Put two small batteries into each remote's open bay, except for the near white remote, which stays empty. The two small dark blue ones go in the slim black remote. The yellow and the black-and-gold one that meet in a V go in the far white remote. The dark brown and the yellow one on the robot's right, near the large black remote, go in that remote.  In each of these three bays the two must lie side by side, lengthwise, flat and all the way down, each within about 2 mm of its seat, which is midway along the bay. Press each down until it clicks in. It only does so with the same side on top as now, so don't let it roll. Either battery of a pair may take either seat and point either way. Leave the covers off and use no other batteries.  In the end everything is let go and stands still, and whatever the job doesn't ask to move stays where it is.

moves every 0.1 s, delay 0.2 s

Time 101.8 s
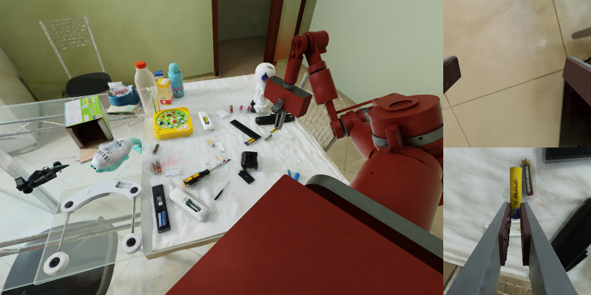C544 R555634411499600502442498581008e586599369 L396753185483597518572500570094e440631134 E454545

R509495510501505500493
R509495510500505500493
R508495510500505501493
R506496507501503501493
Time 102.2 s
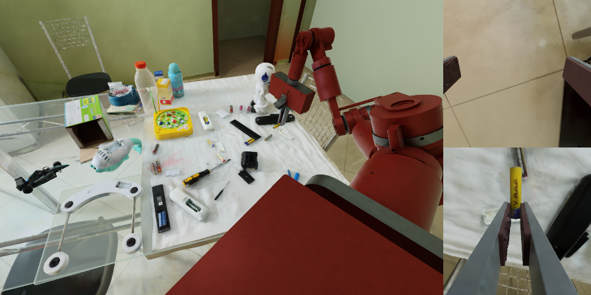C544 R558632416498600503449496586008e587597370 L396753185483597518572500570094e440631134 E454545

R507498507501503500493
R509500509501505500493
R510500510501506501493
R510499510501505501493
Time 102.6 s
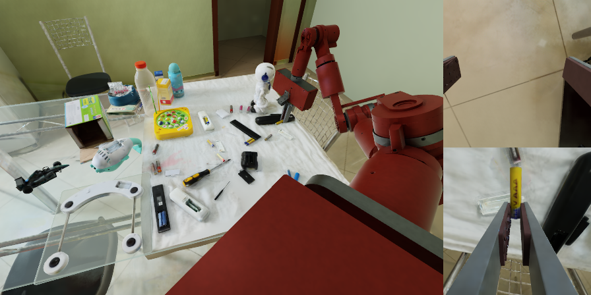C544 R561631419498600504454495589008e588596371 L396753185483597518572500570094e440631134 E454545

R510499510501505500493
R509500509501505500493
R508499510501505500493
R506499512501505500493
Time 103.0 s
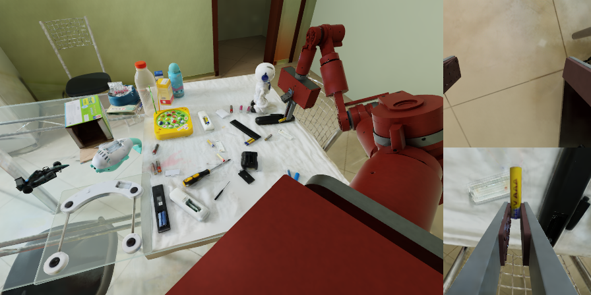C544 R566632423498600506461494592008e590594371 L396753185483597518572500570094e440631134 E454545

R505499513501504500493
R506500512500504501493
R506500512500505501493
R505499511501504500493
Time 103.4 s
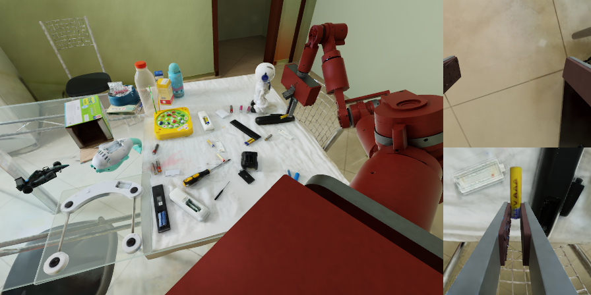C544 R569631428497600507468492594008e589593372 L396753185483597518572500570094e440631134 E454545

R505499510501503500493
R503499507
R501500506501503500493
R501501507501504500493
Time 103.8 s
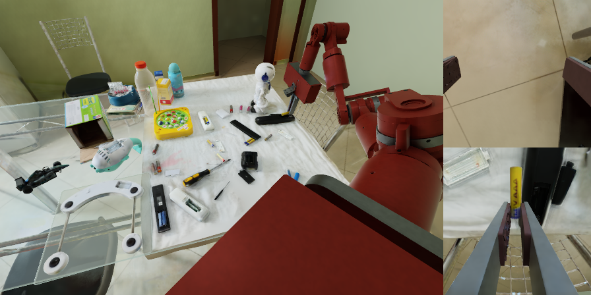C544 R571631433497600508473491596008e588591373 L396753185483597518572500570094e440631134 E454545

R501500508500503500493
R500500507500503500493
R500500506501503500493
R500500506
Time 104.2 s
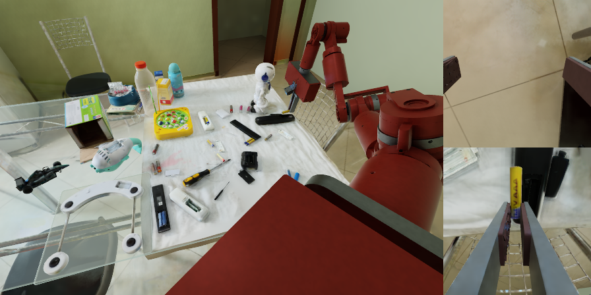C544 R572631436498600509478491597008e587589374 L396753185483597518572500570094e440631134 E454545

R500500505500502500493e491501502
R500500505501503500493e491501501
R500501504
R500501504500502501493
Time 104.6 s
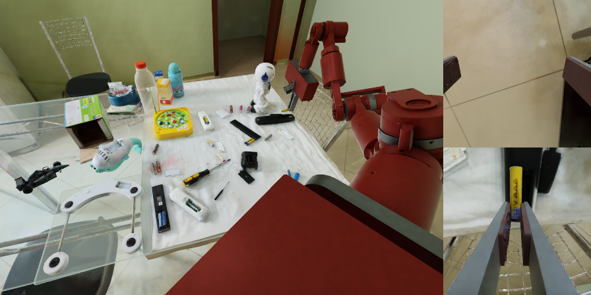C544 R572632438499599510482490598008e585589375 L396753185483597518572500570094e440631134 E454545

R500500505
R500500505500502500493
R500500504
R500501501
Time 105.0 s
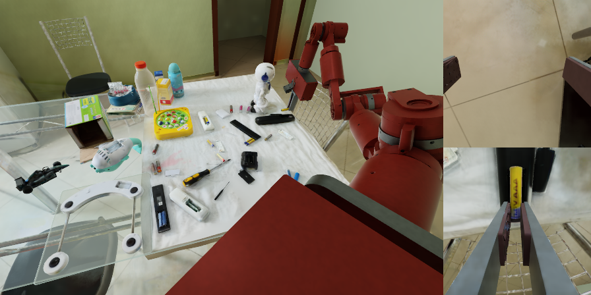C544 R572632440498599510485489598008e584588375 L396753185483597518572500570094e440631134 E454545

R500503500
R500504500e495505498
R500505500e494505498
R499503500
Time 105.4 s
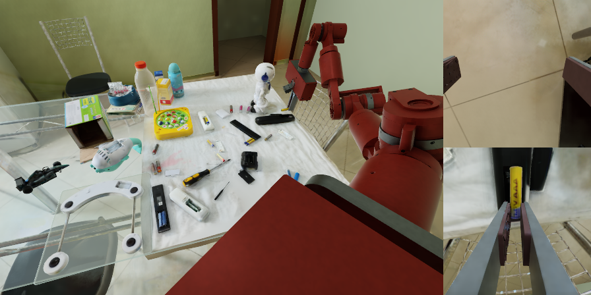C544 R573633441499599511486489598008e583588375 L396753185483597518572500570094e440631134 E454545

hold
hold
hold
hold
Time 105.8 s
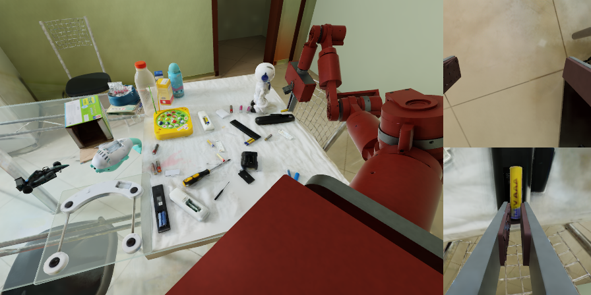C544 R572634441499599510486490598008e582589375 L396753185483597518572500570094e440631134 E454545

R501501501
R502503502
R503503503
R503502503501499500493
R502503502
R502503502
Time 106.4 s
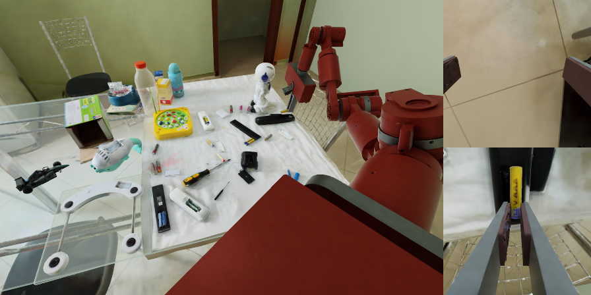C544 R573635442499599511485489598008e582589375 L396753185483597518572500570094e440631134 E454545

R501502502
R501502501
R500503500
R499504500
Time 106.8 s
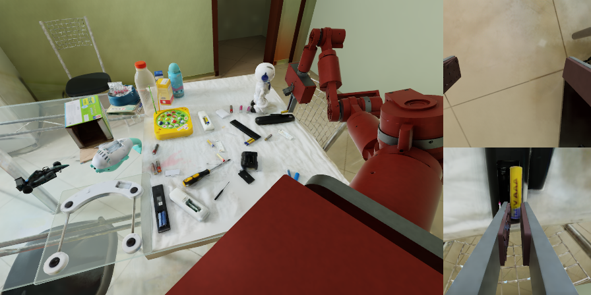C544 R573637442499599511485489598008e582590375 L396753185483597518572500570094e440631134 E454545

R499504500e494503499
R499504500e494503499
R498503500
hold
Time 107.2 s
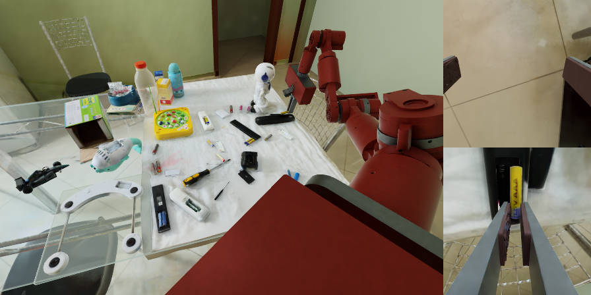C544 R574638443499599511485489598008e581591375 L396753185483597518572500570094e440631134 E454545

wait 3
R500502499
R499504499
R500504500
R500504500
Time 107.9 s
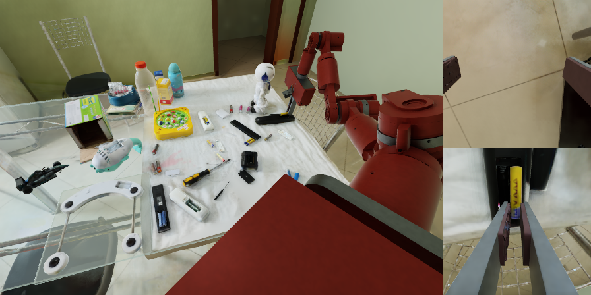C544 R574639442499599511485489598008e581592374 L396753185483597518572500570094e440631134 E454545

R499502500
R499502500
R500504500
R500505499
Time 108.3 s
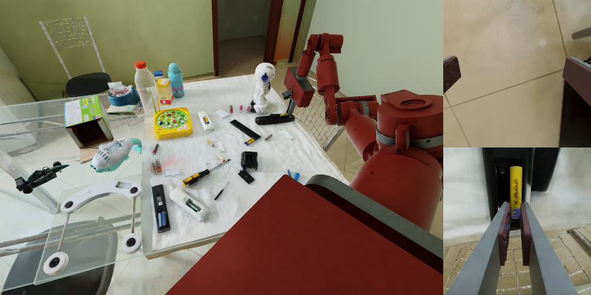C544 R573641442499599511485489598008e581592374 L396753185483597518572500570094e440631134 E454545

R500504499
R500503500
hold
hold
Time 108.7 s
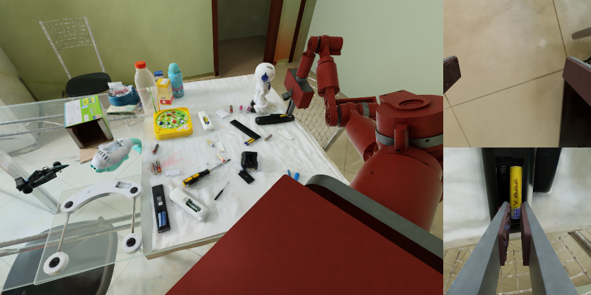C544 R573642442498599512485488598008e581593373 L396753185483597518572500570094e440631134 E454545

hold
hold
R500500501500500500514
R500499502500500500511
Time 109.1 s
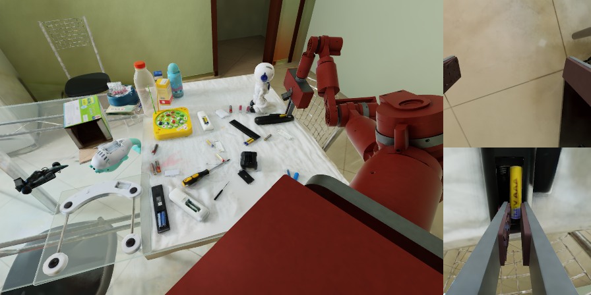C544 R573642443498599512485488598008e581593373 L396753185483597518572500570094e440631134 E454545

R500498502
R500497501
R500494500498500499500
R500491500496500499500
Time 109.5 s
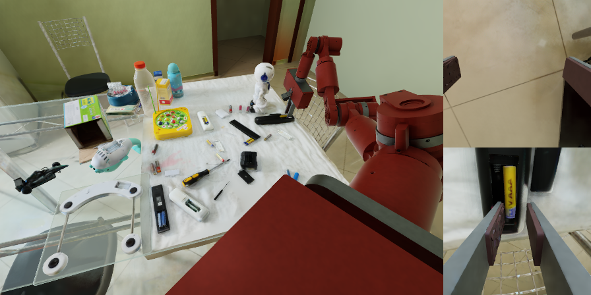C544 R573643443498599512485488598019e581592374 L396753185483597518572500570094e440631134 E454545

R499487500495500500500
R499485499495500500500
R500485499495500499500
R500486500496500499500
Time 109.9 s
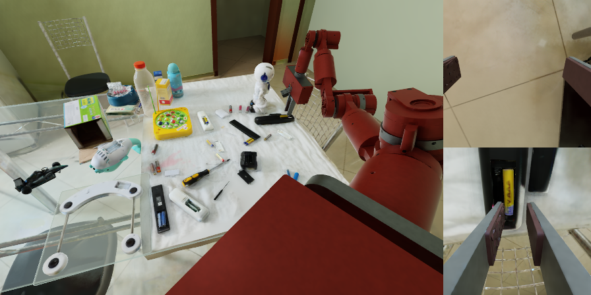C544 R572640443499600507485493599019e578588377 L396753185483597518572500570094e440631134 E454545

R500490500e482490502 L499497502e499496503
R499496500e486502501 Le501504497
R499501500 L501507499
Re499506500 L501506499e500506500
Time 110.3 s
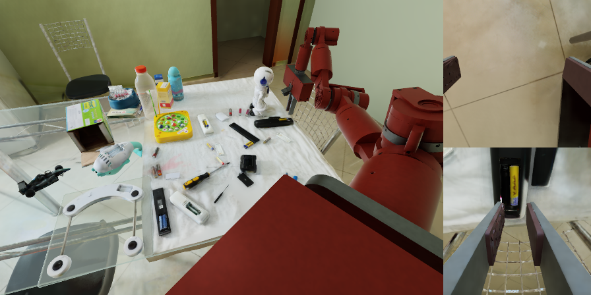C544 R575636443500600501484499599019e575581380 L397754186482597519571500570094e442630137 E454545

Re500506500 L500503500e500505499
Re500506500 Le500505497
Re500507500 Le501505496
Re500507500 Le501505496
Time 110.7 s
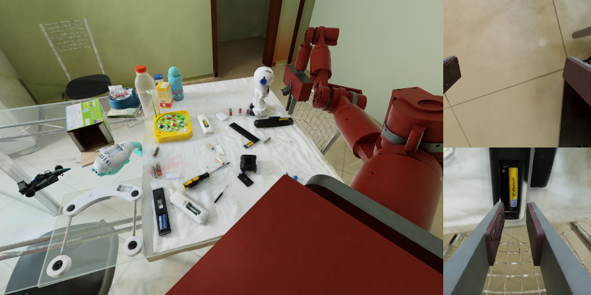C544 R575636443500600501485499599019e574580380 L399755185483597518571500570094e442630137 E454545

Re500507500 Le501505496
Re500507500 Le501505496
Re500507500 Le501505496
R499500494499497501500
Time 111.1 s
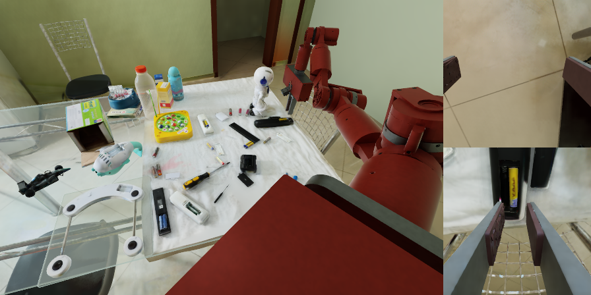C544 R575636443500600501485499599019e574581380 L398755185483597518571500570094e442630138 E454545

R498500488499494501500
R498500486500493501500
R498500486500493501500
R499500485499493501500
R499500491499496501500
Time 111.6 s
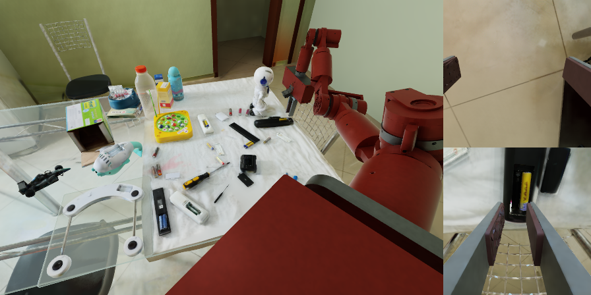C544 R575636439499600501476499597019e575585378 L398755185483597518571500570094e442631138 E454545

R496500493500497501500
R493500490500495501500
R492500488499494501500
R492500488499494501500
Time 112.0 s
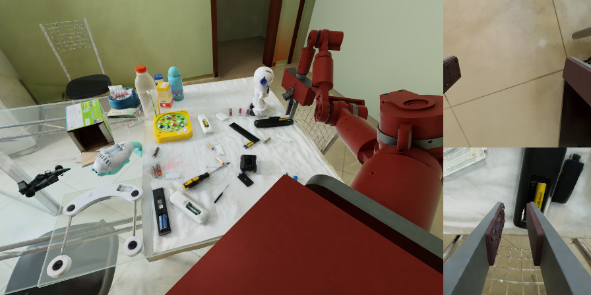C544 R574636436498600500470499595019e576589376 L398755185483597518571500570094e442631138 E454545

R492500489499495501500
R492500489499495501500
R495500492500496501500
R494500492500496501500
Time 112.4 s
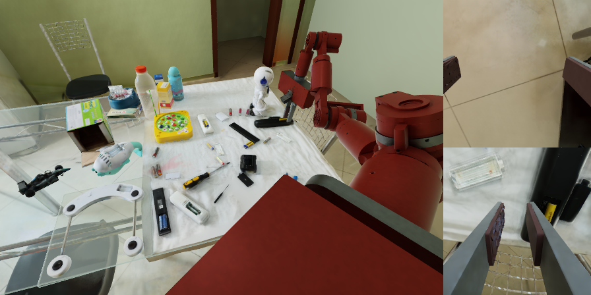C544 R570637430496600499461500592019e576593374 L398755185483597518571500570094e442631138 E454545

R491500491499494501500
R490500491499494501500
R490499490499494501500
R489499490499494501500
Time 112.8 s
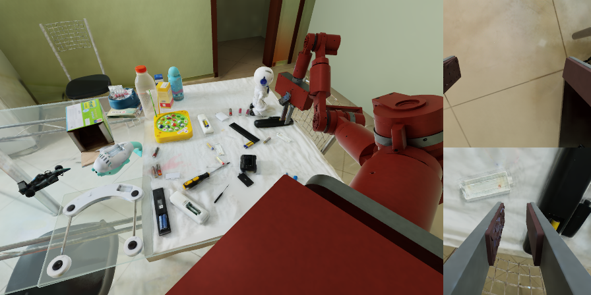C544 R566637427494600498454499589019e575596373 L398755185483597518571500570094e442631138 E454545

R490500491500494501500
R490500491499494501500
R489500491499494501500
R489500492499494501500
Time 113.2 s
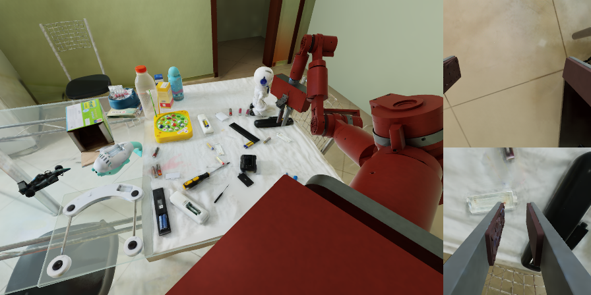C544 R562637423493600496447499585019e574598372 L398755185483597518571500570094e442631138 E454545

R490500492499494501500
R491499493499495501500
R492499494499496501500
R493500494500496501500
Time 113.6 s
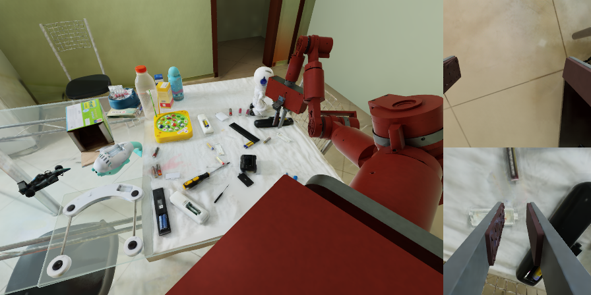C544 R557637420492599494439500580019e572599371 L398755185483597518571500570094e442631138 E454545

R494501495500495501500
R494502495499494501500
R495502496499495501500
R495502496499496501500
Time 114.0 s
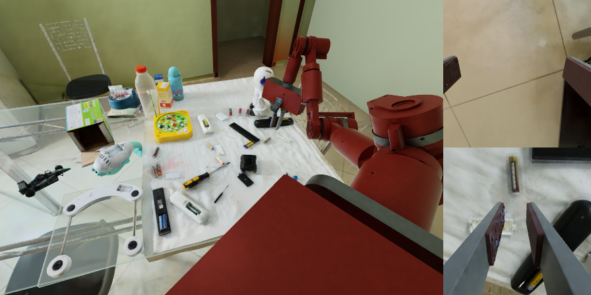C544 R554637418491599493434499575019e572600371 L398755185483597518571500570094e442631138 E454545

R496501497499496500500
R496501497499496500500
R497501497499496501500
R497501497500496501500
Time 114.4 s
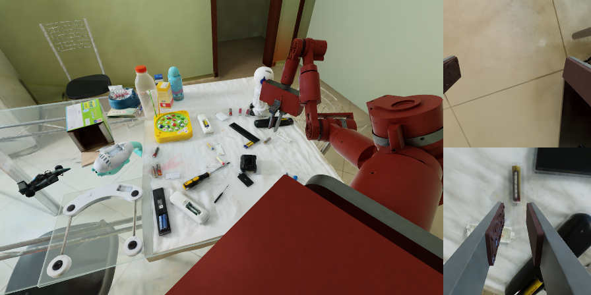C544 R552638416490599491429500571019e571601370 L398755185483597518571500570094e442631138 E454545

R498501498
R499502499
R499503500
R500504500e506500500
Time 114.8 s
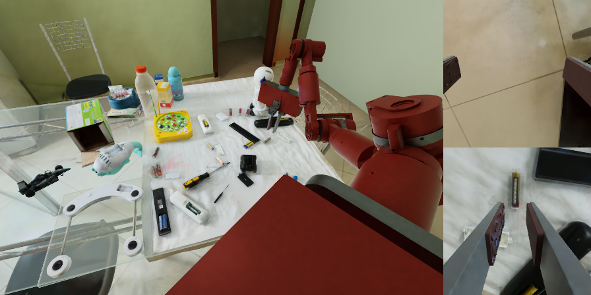C544 R551639415490599490426499567019e571601370 L398755185483597518571500570094e442631138 E454545

R500504500e507500500
R500504500
R500504499
R501504500
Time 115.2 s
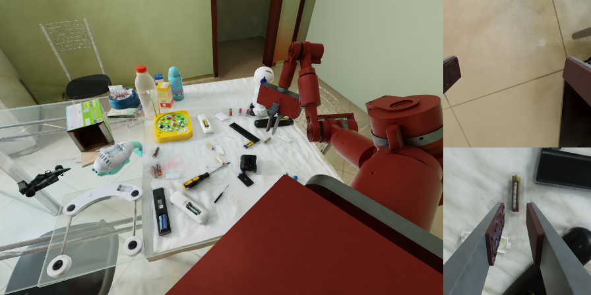C544 R550640414490599490426499567019e572602369 L398755185483597518571500570094e442631138 E454545

R500502500
hold
hold
hold
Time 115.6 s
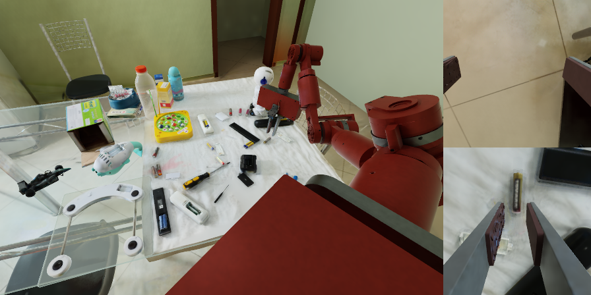C544 R551642414490599490426500567019e573602369 L398755185483597518571500570094e442631138 E454545

hold
R500502500
R500505500499502500500
R500505500
R500504500500502500500
R500504500
R500504500500501500500
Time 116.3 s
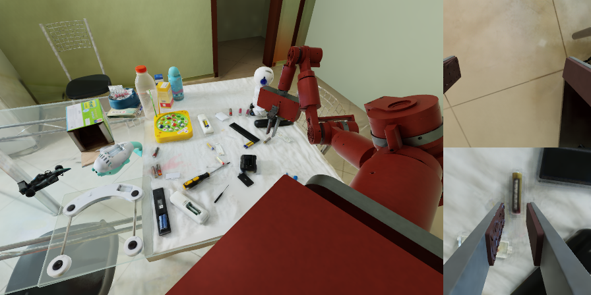C544 R551644414490599489427500568019e573603368 L398755185483597518571500570094e442631138 E454545

R500502500
R500502500
R500503500
R500504500
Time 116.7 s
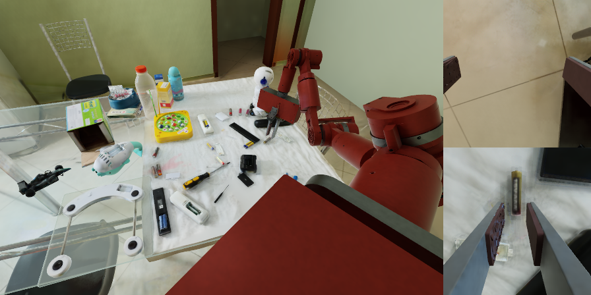C544 R551645414490599489428500569019e573604368 L398755185483597518571500570094e442631138 E454545

R499504500
R500504500
R500504500
R500503500
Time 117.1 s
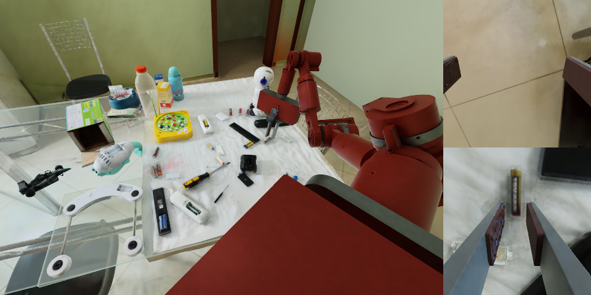C544 R551647415490599489428500569019e573605367 L398755185483597518571500570094e442631138 E454545

hold
hold
hold
hold
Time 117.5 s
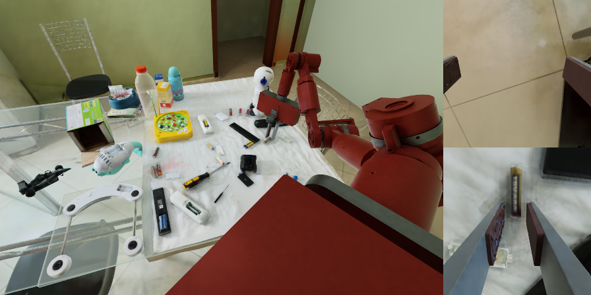C544 R551648415490599489428500570019e573605367 L398755185483597518571500570094e442631138 E454545

R500500500500501500481
R500500500500501500481
R500499500500500500494
R500500500500500500494
R500500500500500500494
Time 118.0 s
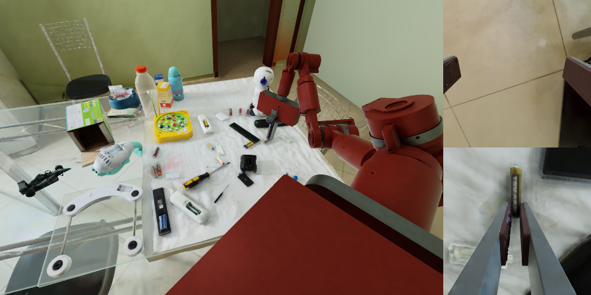C544 R551648414490599489429500570007e573605367 L398755185483597518571500570094e442631138 E454545

R500493500502500498494
R500487500505500496494
R500492500503500497494
R500493500502500497494
R500488500504500496494
R500485500505500496494
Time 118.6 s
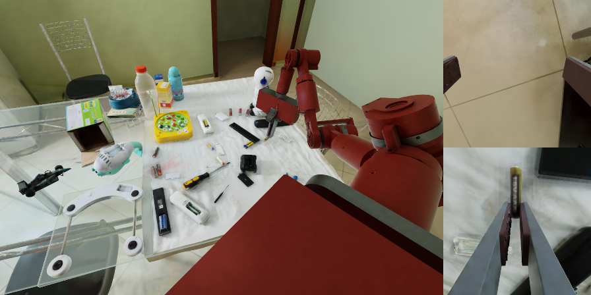C544 R551645415494600494429499570007e572605367 L398755185483597518571500570094e442631138 E454545

R501486501504500496494
R500491501502500498494
R500497500
hold
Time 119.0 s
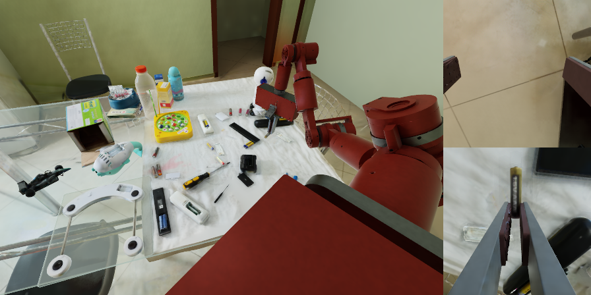C544 R551640415499600500428499570007e571605367 L398755185483597518571500570094e442631138 E454545

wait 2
R504496503500504500494
R507493507500508500494
R508492509500510500494
R507493507500509500494
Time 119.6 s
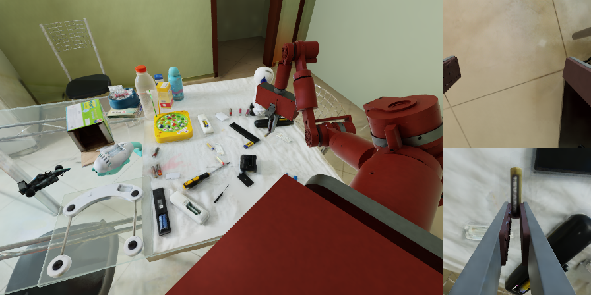C544 R552639416500600500431500573007e571604368 L398755185483597518571500570094e442631138 E454545

R508494507500506500494
R510494508500506500494
R511494508500506499494
R511495507500506499494
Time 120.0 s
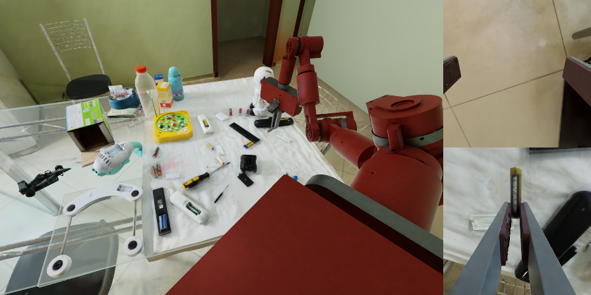C544 R555636418500600500440500580007e571601370 L398755185483597518571500570094e442631138 E454545

R511495507500506500494
R510495508500506500494
R510496508500506500494
R511498507500506500494
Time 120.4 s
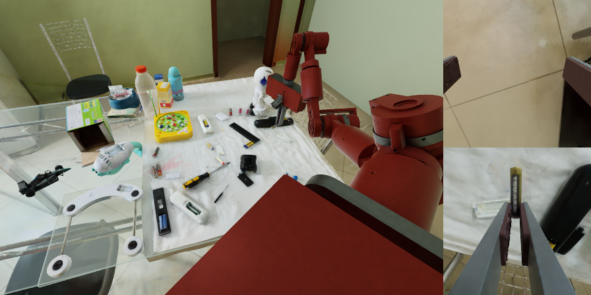C544 R560634421501600499448501585007e573598372 L398755185483597518571500570094e442631138 E454545

R513499506500506500494
R513499507500506500494
R512499507500507500494
R509499505500505500494
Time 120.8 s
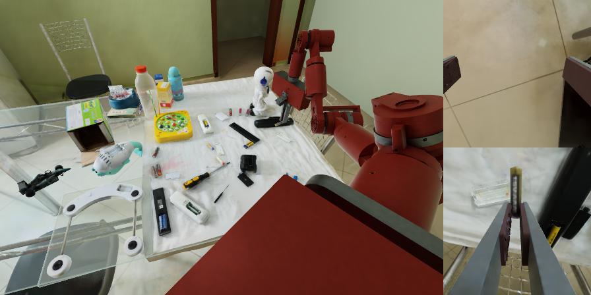C544 R565634424501600499456501590007e575596373 L398755185483597518571500570094e442631138 E454545

R508500507500505500494
R508500510500506500494
R508499511500506500494
R508499511500505500494
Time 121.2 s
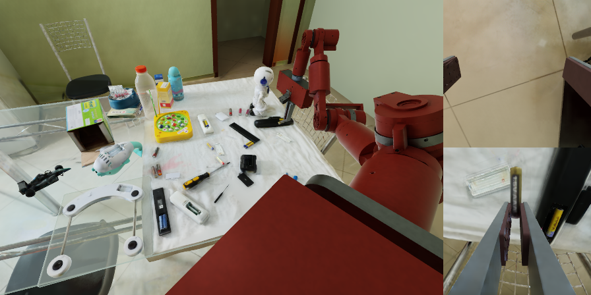C544 R569634427501600499463501593007e576594374 L398755185483597518571500570094e442631138 E454545

R507499510500505500494
R506499508500505500494
R506499507500504500494
R504499507500504500494
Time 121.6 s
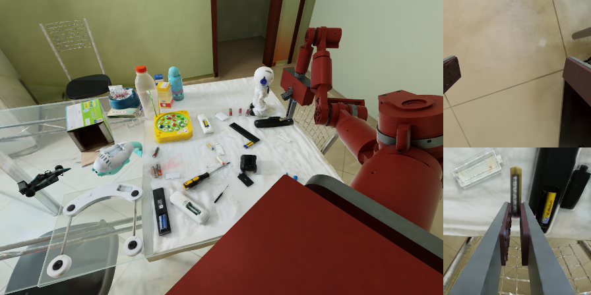C544 R572634432500600499472501596007e576590376 L398755185483597518571500570094e442631138 E454545

R502500508500504500494
R501500507500504500494
R501500506500503500494
R501500506500503500494
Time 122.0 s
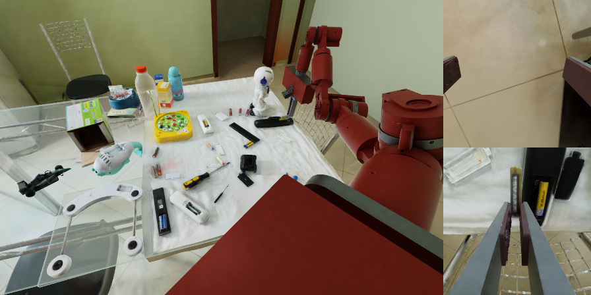C544 R573634435500600498478501598007e576588377 L398755185483597518571500570094e442631138 E454545

R502500505500503500494
R501500505500502500494
R501500504500503500494
R501500504
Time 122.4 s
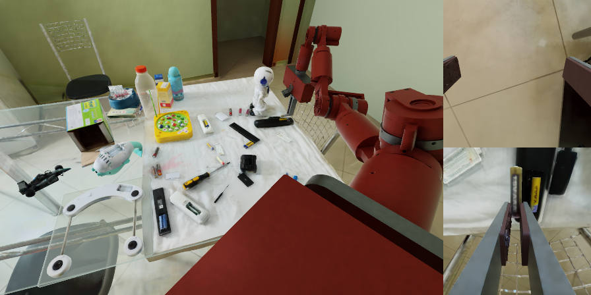C544 R574634437500600498482502598007e575585378 L398755185483597518571500570094e442631138 E454545

R501500505500502500494
R501500505500503500494
R501500504
R500501502
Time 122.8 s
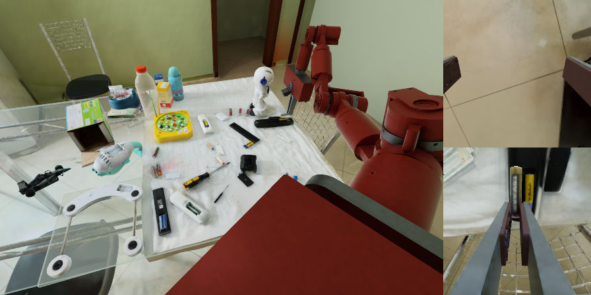C544 R574635439500600498486502599007e575583379 L398755185483597518571500570094e442631138 E454545

R500503500
R500504500
R500504500
hold
